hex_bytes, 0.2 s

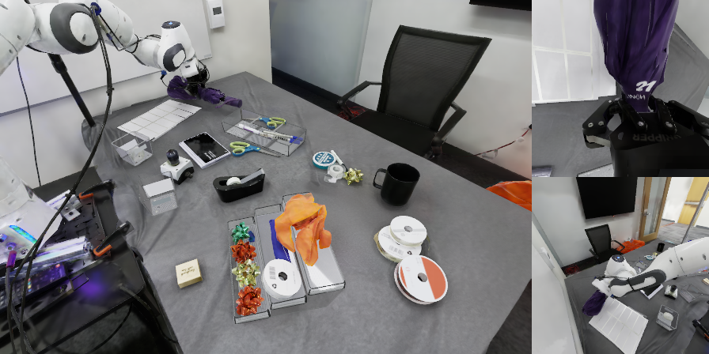R -337 540 1220, 6 94 35, 50 -33 80, 49. Camera 603, -3 67 75, 100 5 0

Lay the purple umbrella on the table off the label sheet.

82E7EE89D7C97CB87EE33
